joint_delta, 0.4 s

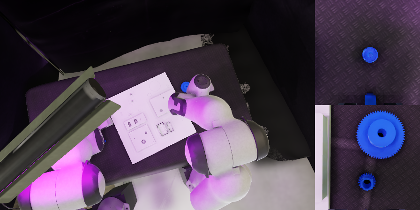R joints 15 14 -22 -151 18 163 13, 412 -330 69, 0 0 -100, 14 -99 0, 31. L joints -16 21 6 -150 -14 170 41, 416 204 28, 0 0 -100, 14 -99 0, 23. Camera 194 -61 1257, 20 -7 -98, -32 -95 0

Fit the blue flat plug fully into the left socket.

R486530523520531510482501 L500500500500500500500501
